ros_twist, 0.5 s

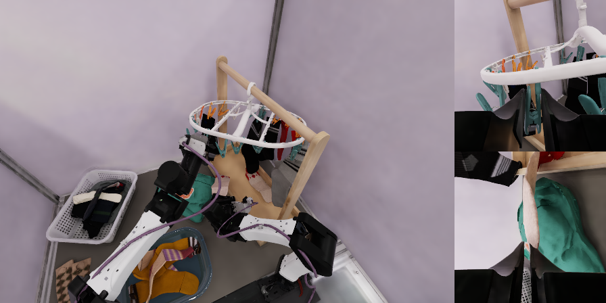R 369 -166 152, 84 -37 -39, -43 -4 -90, 4. L 410 -156 468, 70 -64 32, -61 -77 -20, 17. Camera -59 -41 916, 63 -26 -73, -38 -92 0

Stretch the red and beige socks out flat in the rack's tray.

right_twist: {linear: {x: -0.015, y: -0.009, z: -0.019}, angular: {x: -0.02, y: 0.03, z: 0.06}}
right_gripper: {position: 0.000}
left_twist: {linear: {x: 0.000, y: 0.000, z: 0.000}, angular: {x: 0.00, y: 0.00, z: 0.00}}
left_gripper: {position: 0.012}
